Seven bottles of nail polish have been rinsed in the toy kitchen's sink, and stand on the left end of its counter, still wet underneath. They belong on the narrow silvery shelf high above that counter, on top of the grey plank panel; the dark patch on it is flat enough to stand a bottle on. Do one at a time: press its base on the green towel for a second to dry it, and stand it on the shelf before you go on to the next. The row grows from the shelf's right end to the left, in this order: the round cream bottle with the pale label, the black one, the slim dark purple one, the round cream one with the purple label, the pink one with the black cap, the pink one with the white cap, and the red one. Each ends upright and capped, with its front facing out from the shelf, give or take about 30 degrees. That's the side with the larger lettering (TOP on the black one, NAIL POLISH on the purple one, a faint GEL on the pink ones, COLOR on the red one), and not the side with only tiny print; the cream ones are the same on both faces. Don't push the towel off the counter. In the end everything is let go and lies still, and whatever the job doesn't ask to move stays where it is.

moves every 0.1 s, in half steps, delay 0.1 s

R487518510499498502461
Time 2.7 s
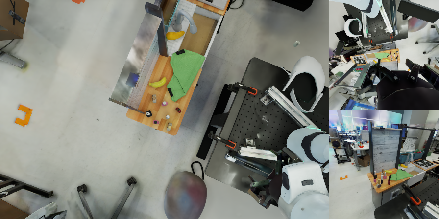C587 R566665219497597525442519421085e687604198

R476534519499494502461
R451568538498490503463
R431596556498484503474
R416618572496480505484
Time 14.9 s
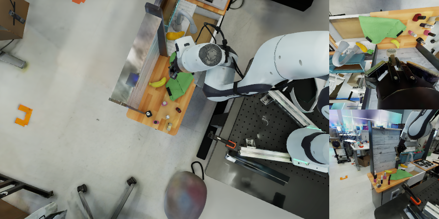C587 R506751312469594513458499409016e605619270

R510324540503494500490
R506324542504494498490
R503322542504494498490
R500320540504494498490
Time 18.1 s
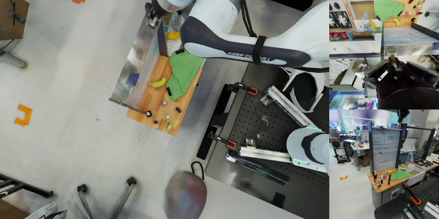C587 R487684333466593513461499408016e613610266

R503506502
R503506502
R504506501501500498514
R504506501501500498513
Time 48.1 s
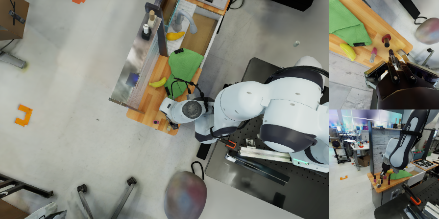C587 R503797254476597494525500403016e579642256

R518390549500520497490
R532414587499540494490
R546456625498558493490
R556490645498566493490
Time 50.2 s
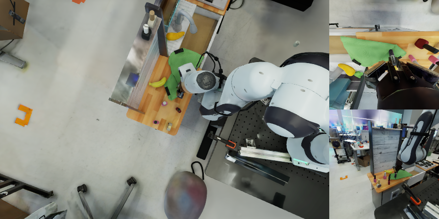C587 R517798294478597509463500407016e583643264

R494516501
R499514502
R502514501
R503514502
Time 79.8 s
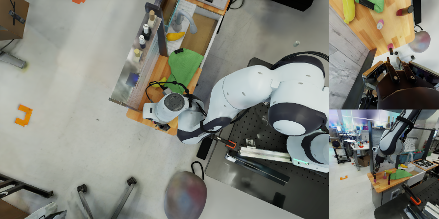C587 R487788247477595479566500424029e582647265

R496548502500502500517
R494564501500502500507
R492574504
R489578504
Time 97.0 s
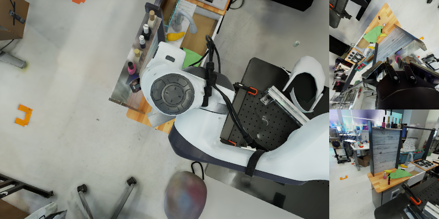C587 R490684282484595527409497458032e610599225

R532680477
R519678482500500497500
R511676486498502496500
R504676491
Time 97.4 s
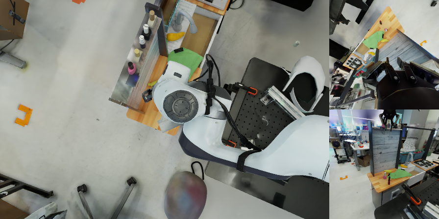C587 R495710278486596526410498457032e606601224

R500678493
R499678494498502499500
R499680494497502498500
R501678496
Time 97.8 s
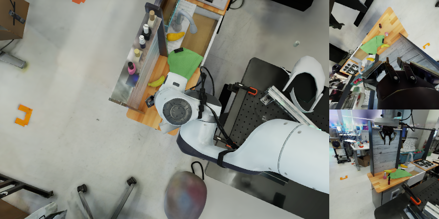C587 R496735275488596525409499459032e595609223

R500678497497502498500
R497676498
R494674498500502497500
R493664500
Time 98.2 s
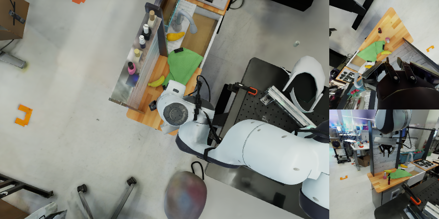C587 R498760273489597523409499460032e584621223

R493654500500502497500
R493632500
R494612501
R496584502
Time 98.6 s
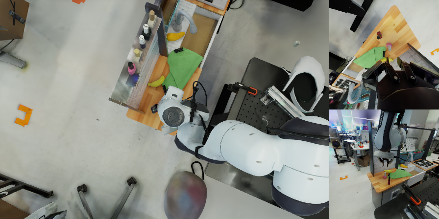C587 R498780271491597522408501460032e576633224

R500564503
R499540504
R498524506
R495516506
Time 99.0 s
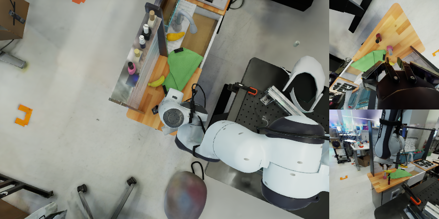C587 R499786271491597523408501460032e573639225

R496512505
R498512506
R500510503
R500508503
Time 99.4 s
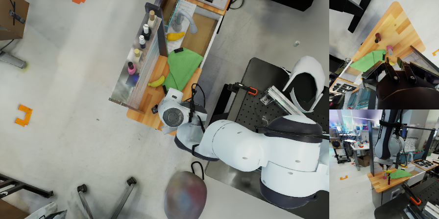C587 R498787272491597523408500461032e573640225

hold
hold
hold
hold
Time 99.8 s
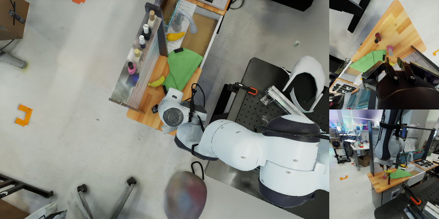C587 R498788272491597523408500461032e572641225

hold
hold
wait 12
R500514500498500499515
R496530502498500499515
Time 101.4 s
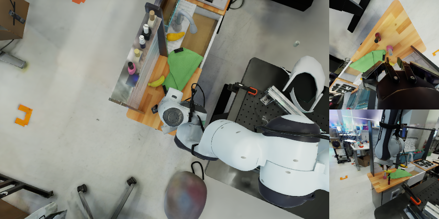C587 R498788272491597523408500460034e572641225

R496546502498500499512
R495560504
R495570504
R492572504
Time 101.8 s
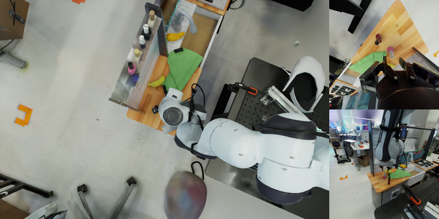C587 R500793272492597521408501461046e571644226

R493564502
R493554502
R492536501
R489524502
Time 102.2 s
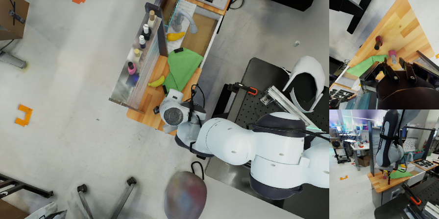C587 R501800272492597522408502460046e570649227

R489514502
R489510502
R490510503
R490512503
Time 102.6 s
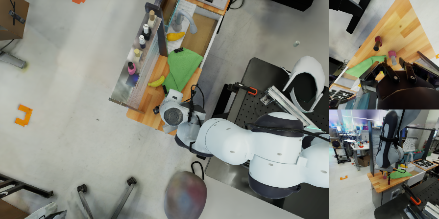C587 R500801272492597522408501460046e569651227

R493512502
R494510501
R497506500
hold
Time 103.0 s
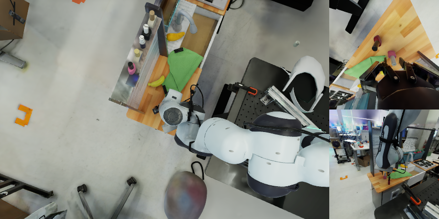C587 R499802272491597522408501460046e569652227

hold
hold
hold
hold
hold
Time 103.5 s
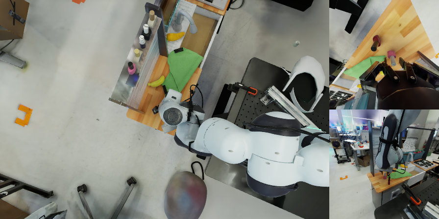C587 R499802272491597522408500460046e569652227

hold
hold
hold
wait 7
R501498498500500500460
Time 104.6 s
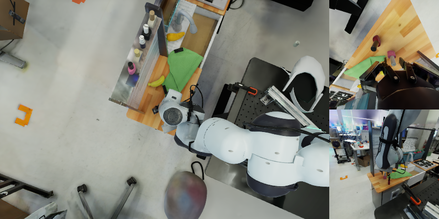C587 R499802272491597522408500460046e569652227

R501498498500500500460
R503498500500500500460
R503498500500500500467
R503498500500500500477
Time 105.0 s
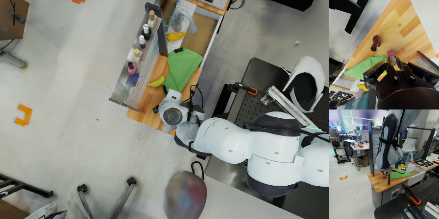C587 R499802272491597522408500460017e569652227

R501498498500500500484
R501498498500500500484
R501498498500500500484
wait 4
R504478498500496500490
R510456497500490500490
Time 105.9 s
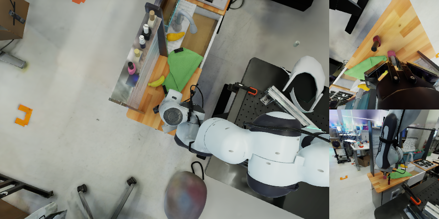C587 R499802272491597522408500461016e569650228

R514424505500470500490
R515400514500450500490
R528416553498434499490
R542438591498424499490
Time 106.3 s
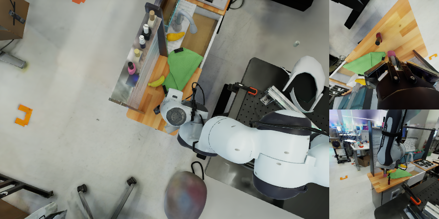C587 R499791273486597521417500445016e573643233

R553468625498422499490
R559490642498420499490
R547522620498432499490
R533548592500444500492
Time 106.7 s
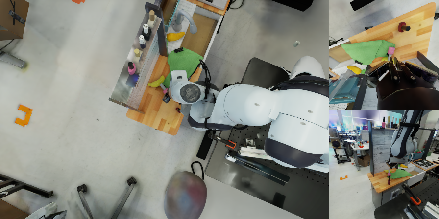C587 R508787292481597514442500419002e580638252

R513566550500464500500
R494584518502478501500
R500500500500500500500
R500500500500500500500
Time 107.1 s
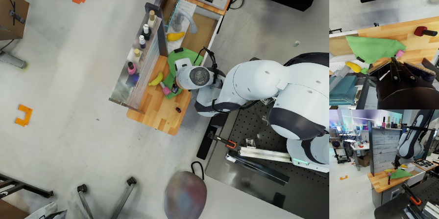C587 R512793297480597510452499412000e584640263

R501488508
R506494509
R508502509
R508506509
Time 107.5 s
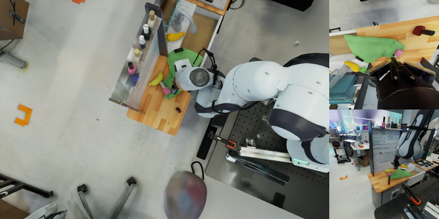C587 R511791297479597511452499412000e584639263

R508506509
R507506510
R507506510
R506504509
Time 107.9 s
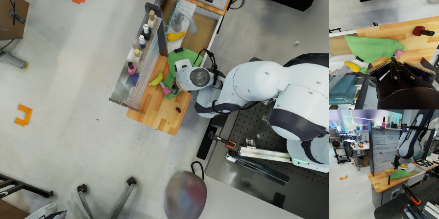C587 R512791297479597511451499413000e584639263

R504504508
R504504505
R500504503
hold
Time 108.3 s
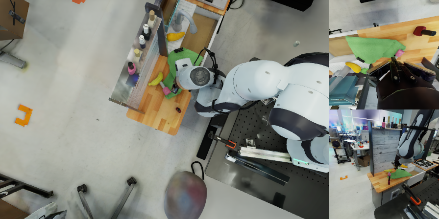C587 R512791297480597511451499413000e584639263

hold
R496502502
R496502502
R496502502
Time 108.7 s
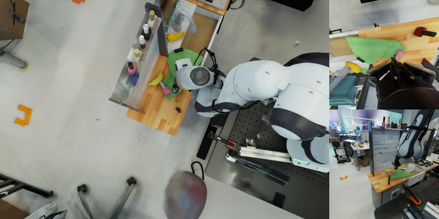C587 R513791297480597511452500412000e584639263

R497480500500500500532
R497460498500500500532
R477452498498520496529
R459448494496538489520
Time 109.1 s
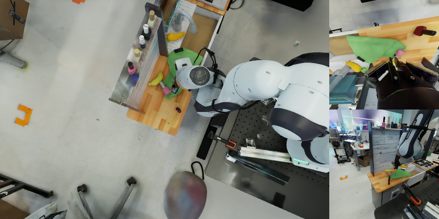C587 R512789298480597511451500413022e583638261

R433458490494558485511
R413472490493572482500
R413498492495570486500
R421524498497562488500
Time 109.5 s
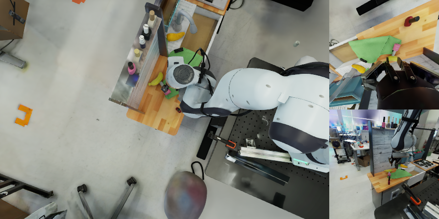C587 R502782296492599510428502431032e580638255

R450550507500542493500
R473562512501528496500
R488554516503516500500
R494536515503512500500
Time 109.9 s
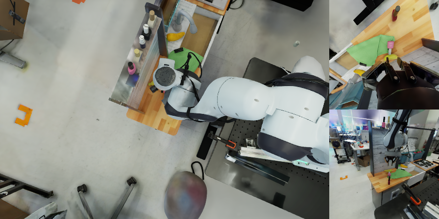C587 R497788295498599510419504442032e576644251

R492518511502510501500
R490506507502508501500
R494504505502508501500
R495504504502508501500
